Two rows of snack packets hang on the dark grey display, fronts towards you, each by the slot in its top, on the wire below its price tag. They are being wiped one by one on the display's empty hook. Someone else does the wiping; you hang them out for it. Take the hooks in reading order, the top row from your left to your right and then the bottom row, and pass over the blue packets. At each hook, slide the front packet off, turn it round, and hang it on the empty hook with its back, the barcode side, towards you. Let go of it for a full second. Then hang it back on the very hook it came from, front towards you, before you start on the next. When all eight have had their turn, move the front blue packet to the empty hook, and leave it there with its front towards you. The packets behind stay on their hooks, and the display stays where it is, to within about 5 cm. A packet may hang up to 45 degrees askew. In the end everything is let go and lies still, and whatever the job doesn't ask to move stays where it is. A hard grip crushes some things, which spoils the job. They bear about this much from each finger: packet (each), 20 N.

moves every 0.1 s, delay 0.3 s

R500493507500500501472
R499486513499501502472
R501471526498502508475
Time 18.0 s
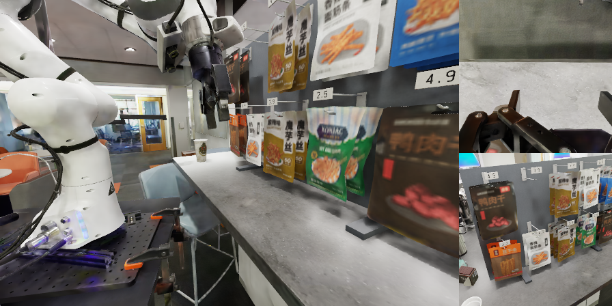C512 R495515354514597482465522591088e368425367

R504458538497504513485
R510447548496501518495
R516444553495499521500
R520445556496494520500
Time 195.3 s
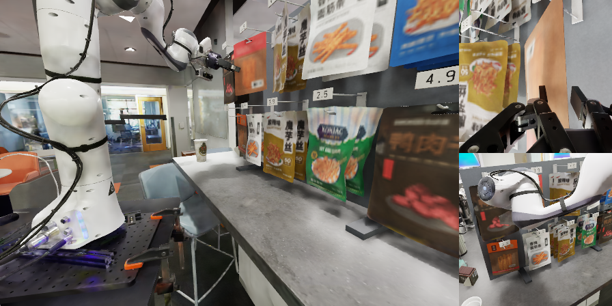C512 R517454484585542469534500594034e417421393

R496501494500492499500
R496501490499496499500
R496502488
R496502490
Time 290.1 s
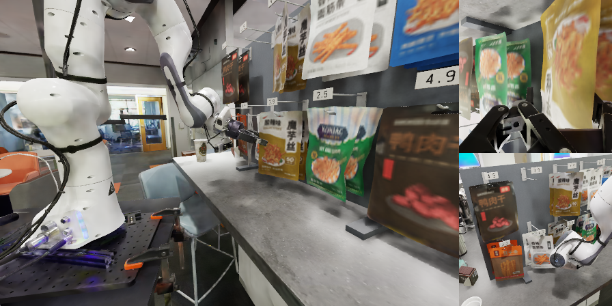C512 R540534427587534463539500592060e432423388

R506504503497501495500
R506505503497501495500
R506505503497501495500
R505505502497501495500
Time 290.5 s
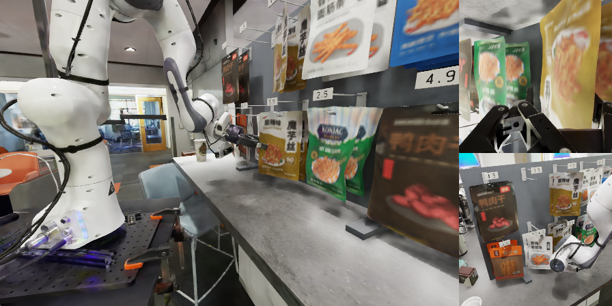C512 R540537427588530463539500592060e437426390

R505503502498502495500
R505500501498502496500
R505497501498501496500
R505495501498501497500
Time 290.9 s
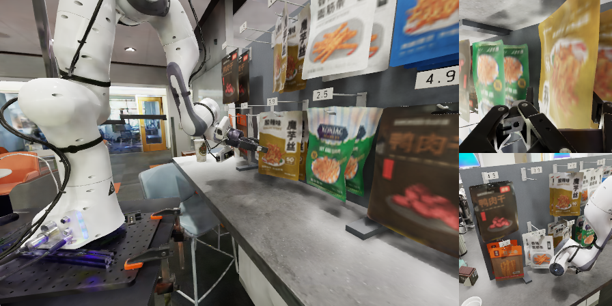C512 R540540428588528463539500592060e440428391

R504494500498501497500
R504494500498501497500
R503495501498501498500
R502498501
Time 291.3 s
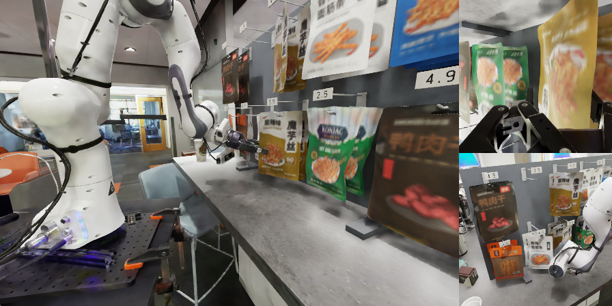C512 R541541428589527462539499592060e442429392

hold
hold
hold
hold
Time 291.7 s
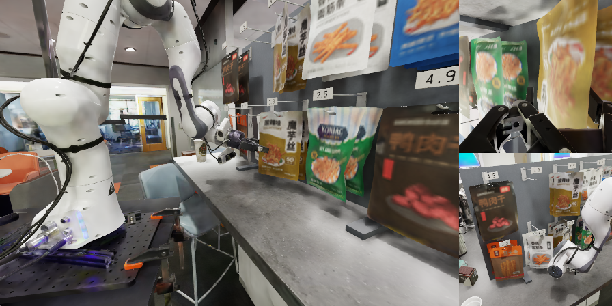C512 R542540428589524462540499592060e442429393

hold
hold
hold
hold
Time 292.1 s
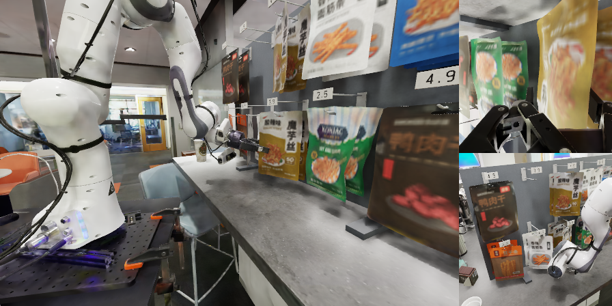C512 R542540428589524461540500592060e442429393

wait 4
R499499499500500500463
R499499499500500500463
R499499499500500500466
R499499500500500500476
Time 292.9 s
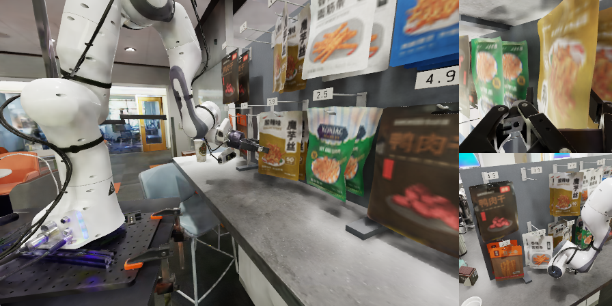C512 R542540428589524461540500592058e442429393

R499499500500500500485
R499499500500500500495
hold
hold
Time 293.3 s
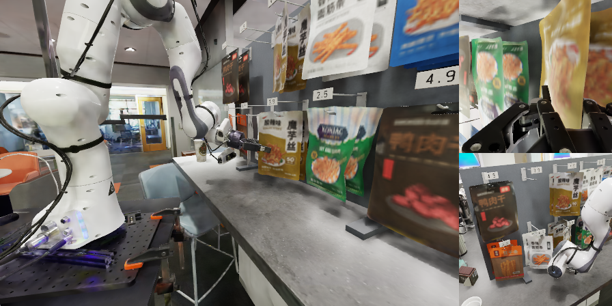C512 R542540428589525461540500592022e442429393

hold
hold
hold
hold
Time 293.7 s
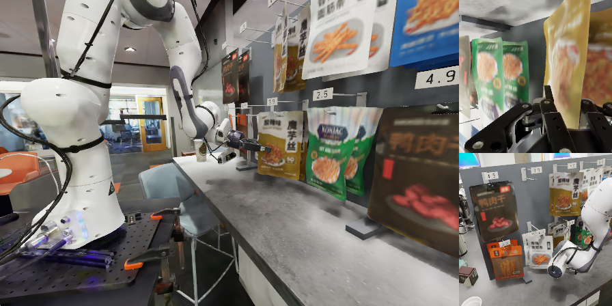C512 R542540428589525461540500592022e442429393

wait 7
R500500499500500500493
R500500499500500500493
R500500499500500500495
hold
hold
hold
hold
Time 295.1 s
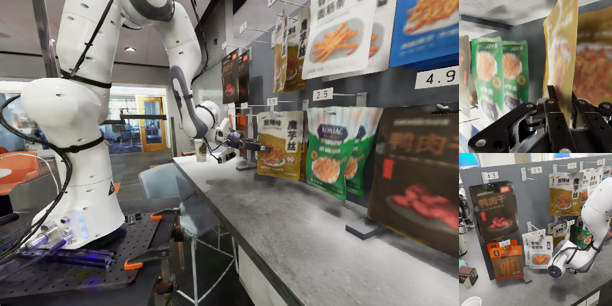C512 R542540428589525461540500592015e442429393

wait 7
R500500500500500500492
R500500500500500500492
R500500500500500500494
hold
hold
hold
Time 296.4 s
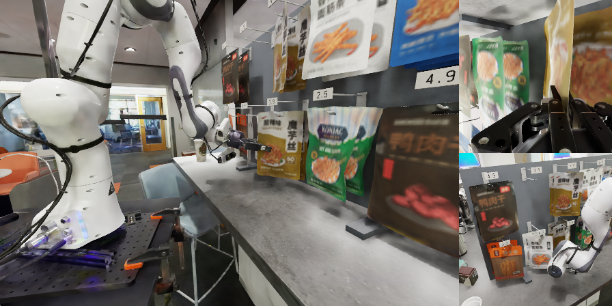C512 R542540428589524461540500591008e442429393

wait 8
R497498500
R495496500
R489495497
R485495495
R482494493
R480493491
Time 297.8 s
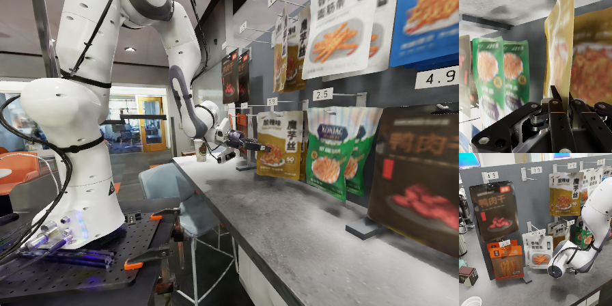C512 R541540428589525461540500592008e441428393

R476493489
R472494488
R469496487
R467496487
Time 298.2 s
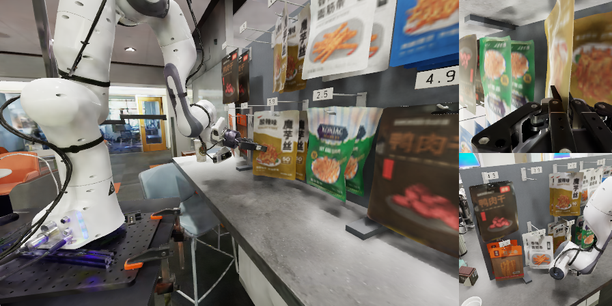C512 R536539426588525460540502591008e438427392

R462495489503500500500
R456494490504500501500
R452489499506499506500
R450484505508498509500
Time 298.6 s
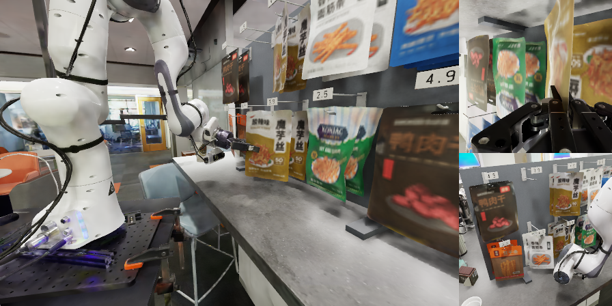C512 R527539421588525460541503591008e430423390

R451478510508498511500
R451468516509496515500
R450461521510494518500
R454454525510491519500
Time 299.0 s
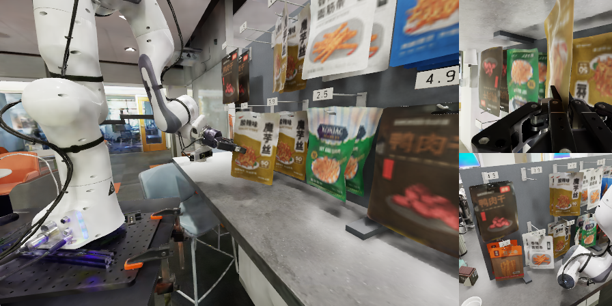C512 R513538421585535460542502591008e416420386

R458449525510488519500
R464447524510486517500
R468447523509484517500
R472446522508481516500
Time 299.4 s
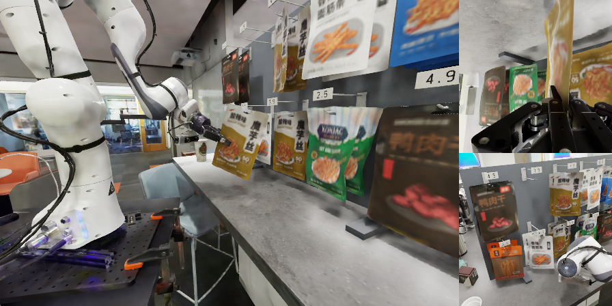C512 R499529427576556467537503593008e394418376

R475446523506479516500
R480445522505476514500
R483445522504474513500
R489444521503473510500
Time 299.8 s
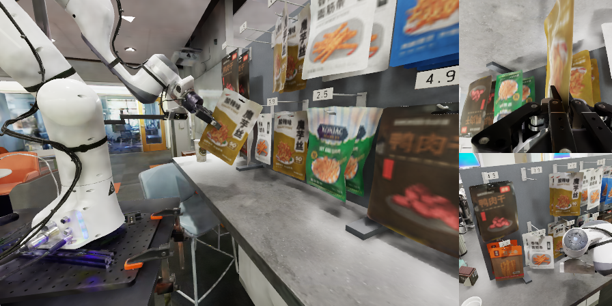C512 R492516433570568481525502597008e379422361

R493443520502472508500
R497445518501472505500
R500448517500472504500
R503451515500472501500
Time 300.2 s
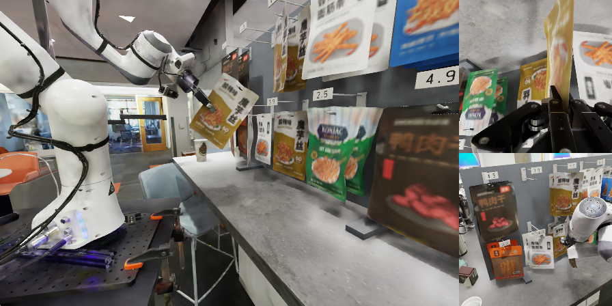C512 R487500438564577500500500600008e375427345

R505454515500473499500
R508457514502473497500
R510459515503472496500
R512462516505472495500
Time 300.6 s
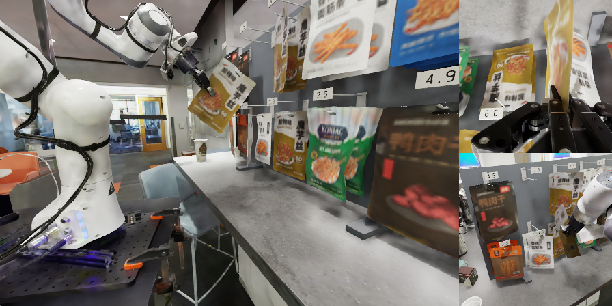C512 R487485441561578517472500596007e377431334

R513464516506473494500
R514467516507474493500
R515469516508474493500
R516471516510475493500
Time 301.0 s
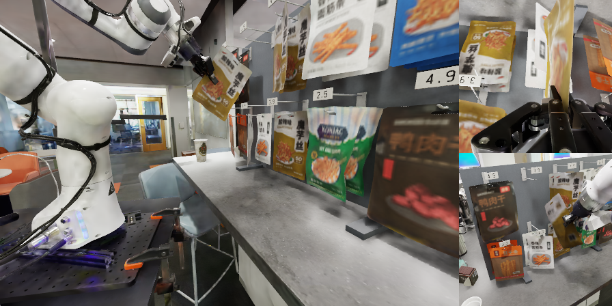C512 R490472444557573537445501583007e382435325

R517473516511475492500
R517476516512475492500
R517479517513476492500
R518481518514476493500
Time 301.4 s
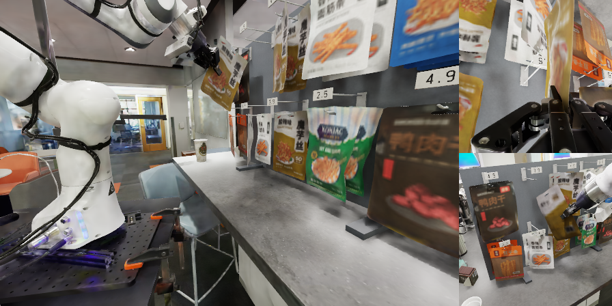C512 R494464447552564556426501567007e391439317

R519483519515477493500
R520486520517477494500
R521488520518478494500e580543479
R522492522519478495500
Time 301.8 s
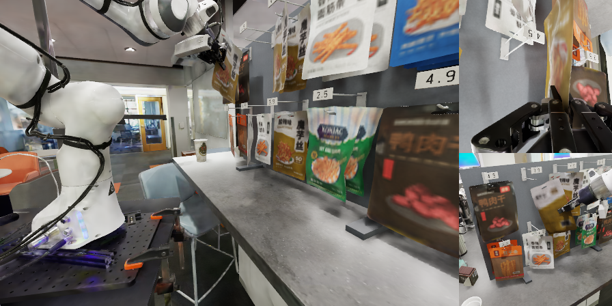C512 R498458450542551575412501548007e404445310

R523494523519479496500
R525497523516482497500
R525498521512487498500
R524498518508491498500
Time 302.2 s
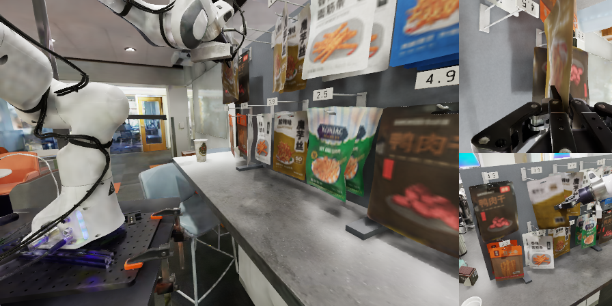C512 R504456454527535590404500529007e423456304

R523498515504495498500
R521500512501497498500
R520502511
R519504511
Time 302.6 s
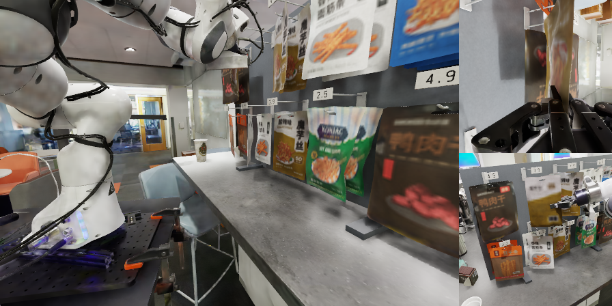C512 R509455458517524596402499518007e438468303

R519505511
R519506511
R518506511
R516507510
